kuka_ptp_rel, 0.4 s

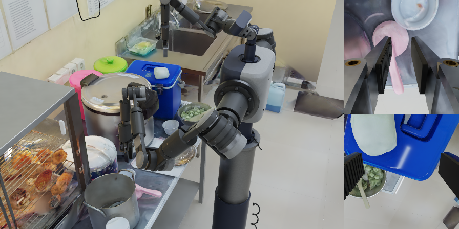R joints -13 56 56 -74 48 130 -10, 567 -468 428, 7 -14 -99, 43 -89 15, 72. L joints -128 -97 140 -88 -26 123 -47, 479 191 185, -5 11 -99, -19 -98 -10, 21. Camera -258 1454 1426, 31 -76 -56, -93 -38 0

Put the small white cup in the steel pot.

R: GRIP(74.5)
L: PTP_REL {A1 -0.33, A2 -1.38, A3 11.18, A4 10.60, A5 -0.62, A6 -13.84, A7 21.89}
L: GRIP(22.4)
